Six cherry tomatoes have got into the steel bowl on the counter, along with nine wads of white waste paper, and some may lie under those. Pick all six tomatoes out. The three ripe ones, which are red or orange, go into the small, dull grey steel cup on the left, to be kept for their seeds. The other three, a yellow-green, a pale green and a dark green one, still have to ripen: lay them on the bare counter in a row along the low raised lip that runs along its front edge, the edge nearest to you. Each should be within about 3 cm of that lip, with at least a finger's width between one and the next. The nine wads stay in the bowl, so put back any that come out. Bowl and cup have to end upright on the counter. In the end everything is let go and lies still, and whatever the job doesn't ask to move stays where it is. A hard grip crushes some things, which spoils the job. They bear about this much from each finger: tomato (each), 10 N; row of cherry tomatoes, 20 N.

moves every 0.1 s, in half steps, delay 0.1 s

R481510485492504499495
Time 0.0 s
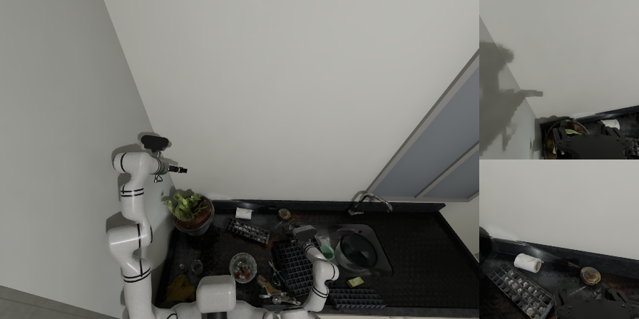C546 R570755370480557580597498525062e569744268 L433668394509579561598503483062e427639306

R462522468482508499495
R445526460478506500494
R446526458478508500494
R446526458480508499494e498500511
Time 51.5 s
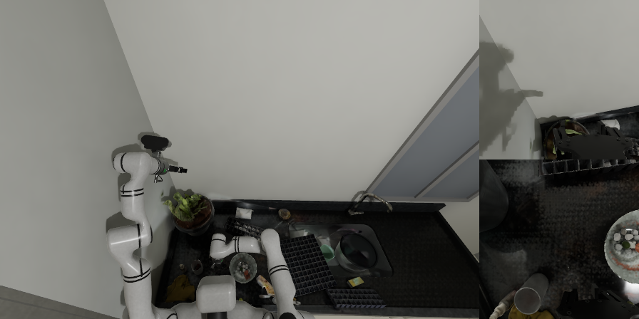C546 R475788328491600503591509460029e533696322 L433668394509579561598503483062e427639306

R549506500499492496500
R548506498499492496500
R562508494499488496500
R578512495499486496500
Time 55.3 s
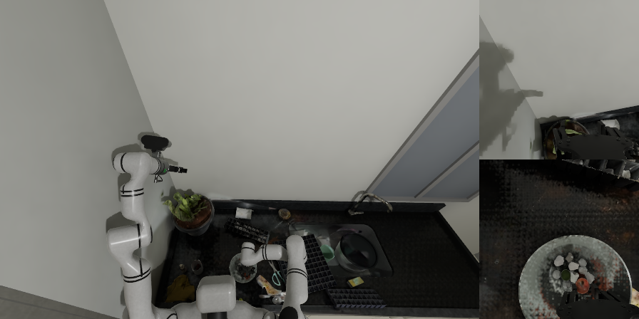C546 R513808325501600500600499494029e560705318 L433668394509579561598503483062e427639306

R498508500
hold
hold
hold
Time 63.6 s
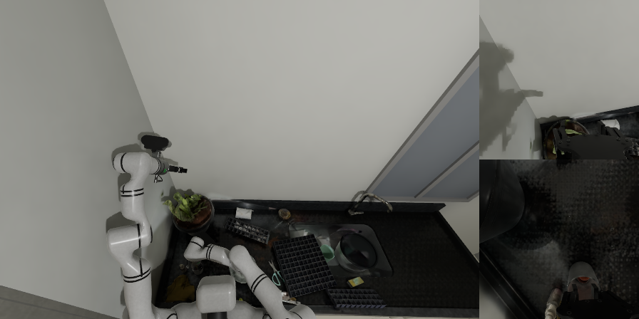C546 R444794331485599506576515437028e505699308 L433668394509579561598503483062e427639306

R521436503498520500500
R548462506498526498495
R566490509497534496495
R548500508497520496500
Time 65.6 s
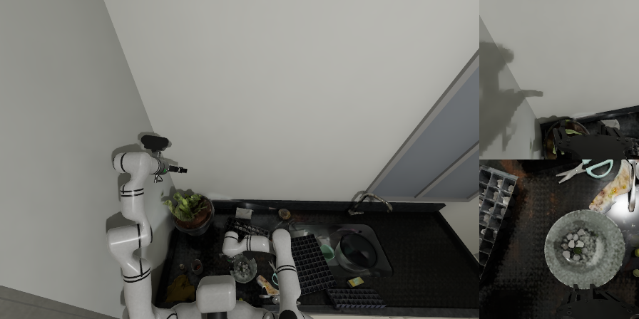C546 R493793331498600502502502400023e544698322 L433668394509579561598503483062e427639306

R523508502498514498500
R517510503498514498500e513522494
R514510502500512498500e511526492
R514510498498512498500
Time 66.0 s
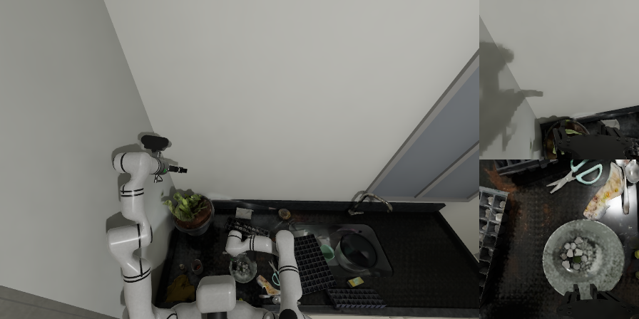C546 R497795332499600501491501400023e547700321 L433668394509579561598503483062e427639306

R512508496498510500500
R510508500498512500500
R509506503500510500500
R505502503e503518493
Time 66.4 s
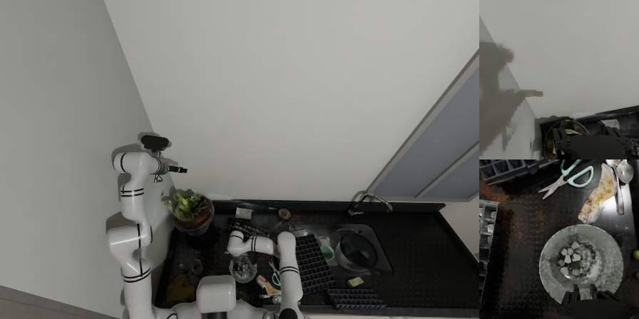C546 R499796331500600500484500401023e549703321 L433668394509579561598503483062e427639306

Re501516496
R499502496
hold
hold
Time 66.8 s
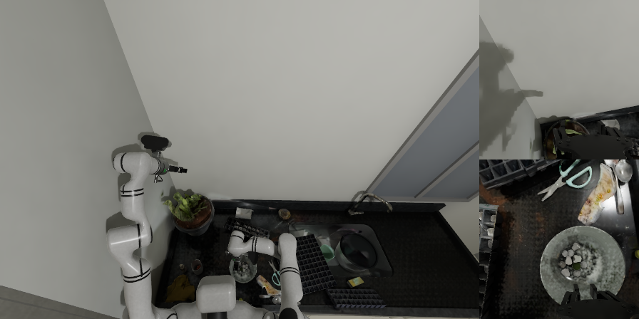C546 R500797332500600500482500402023e550705320 L433668394509579561598503483062e427639306

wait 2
R500514500
R500528500
R502546500
R500552500e491550481
R500536498e493546481
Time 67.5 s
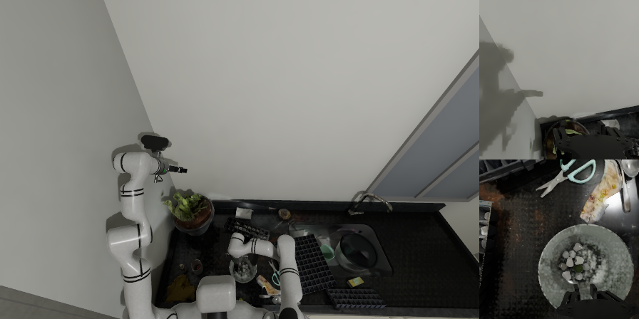C546 R499803332500600501483501402023e549708319 L433668394509579561598503483062e427639306

R501524492
R501518496
R504520499
R504520499e497528484
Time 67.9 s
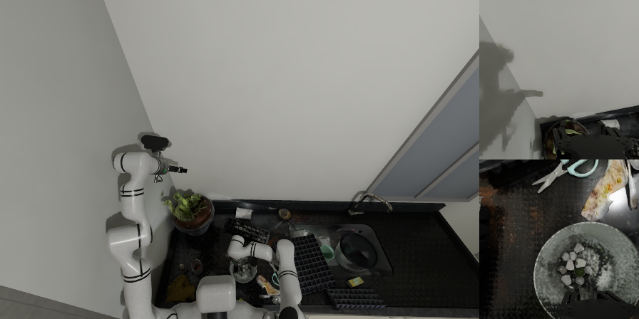C546 R499808332499600500482500402023e548714316 L433668394509579561598503483062e427639306

R504518499e497532482
R505518493
R508510497
R511504502
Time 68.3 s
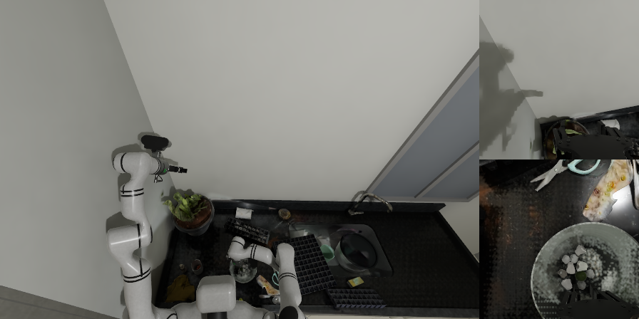C546 R500811331499600500482500402023e549719314 L433668394509579561598503483062e427639306

R515502504
R519500503e510516488
R516500501e508520487
R515504495
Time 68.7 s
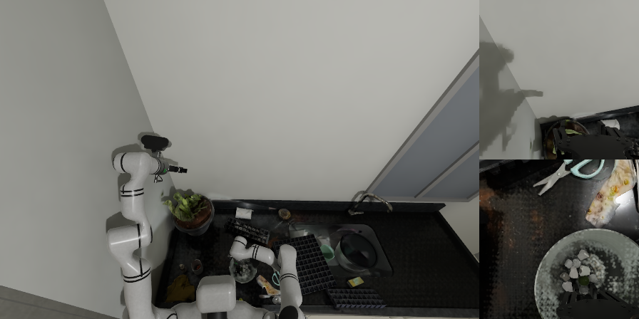C546 R502811332500600500482500402023e551720313 L433668394509579561598503483062e427639306

R513502496
R514500500
R510500500
R506500501e499510494
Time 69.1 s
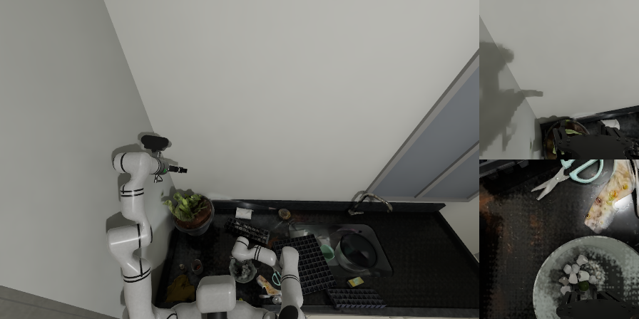C546 R504811331499600500482500402023e552721312 L433668394509579561598503483062e427639306

R506500501e497510494
hold
hold
hold
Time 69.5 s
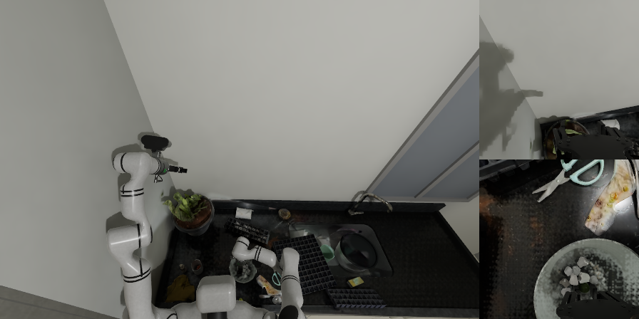C546 R505811331500600500482500402023e552722311 L433668394509579561598503483062e427639306

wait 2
R500500500500498498495
R500500500500498498495
R500500500500500500494
hold
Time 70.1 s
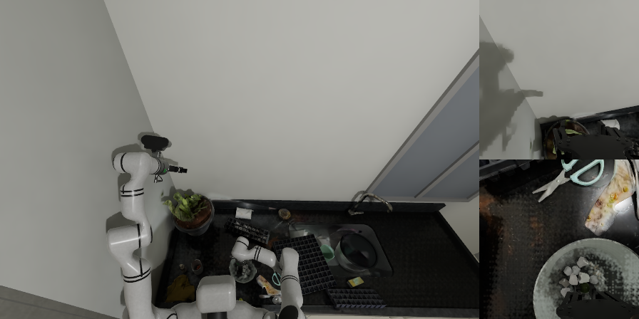C546 R505811331500600500483500401019e552723311 L433668394509579561598503483062e427639306

hold
hold
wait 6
R500488502
R500476500
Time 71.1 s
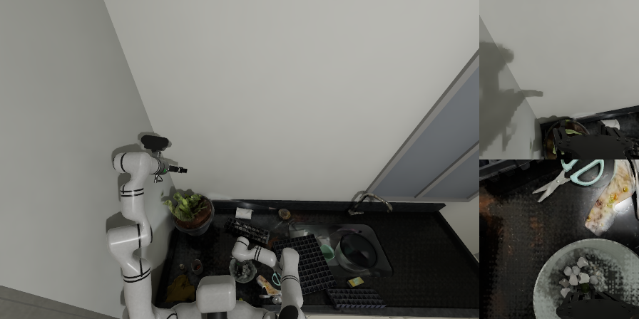C546 R505811331500600500483500402017e552722311 L433668394509579561598503483062e427639306

R499454496500490500500
R501440492498482500500
R506432485498474502500e512492502
R510430476498466502500e516496499
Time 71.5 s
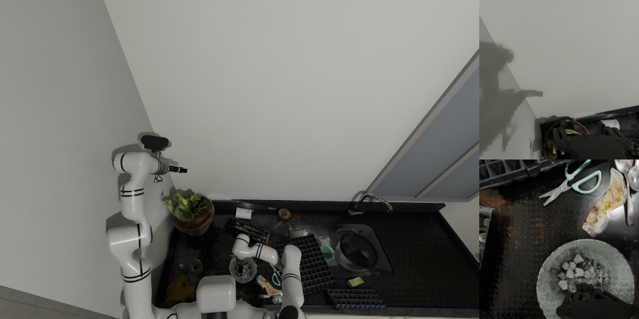C546 R505801330499600499491499400017e554719313 L433668394509579561598503483062e427639306

R513454467496464503500
R510474472496464503500
R510488476496466503500
R510492476496466503500
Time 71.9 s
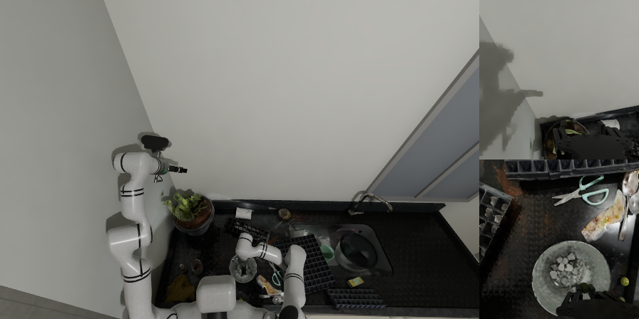C546 R507792325498600497517497401017e557718313 L433668394509579561598503483062e427639306

R510496474496464503500
R510498472496464503500
R510498472496466503500
R510500472496466503500
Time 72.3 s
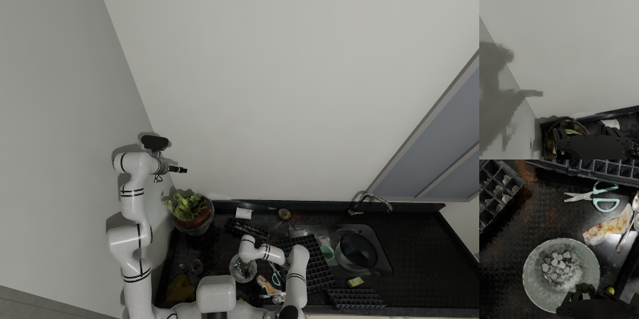C546 R509791320497600494542496409017e560717313 L433668394509579561598503483062e427639306

R509500470496464503500
R511500468496464503500
R511500470496464503500e511510490
R511502470496466503500e509510490
